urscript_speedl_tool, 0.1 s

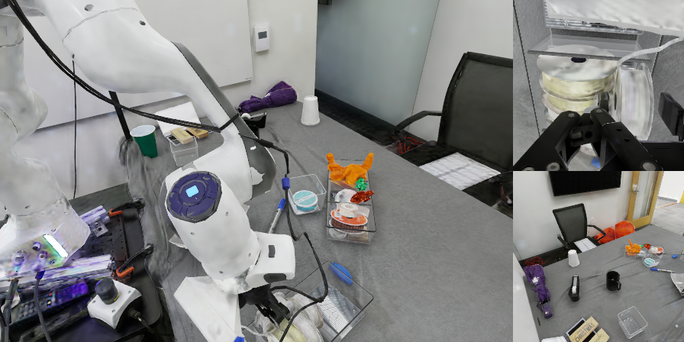R -17 549 319, 21 97 12, -65 5 76, 49. Camera 635, -4 57 82, 100 7 0

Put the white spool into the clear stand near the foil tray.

speedl(in_tool([0.001, 0.001, -0.007, 0.00, 0.00, 0.00]), a=5)
rq_move(106)
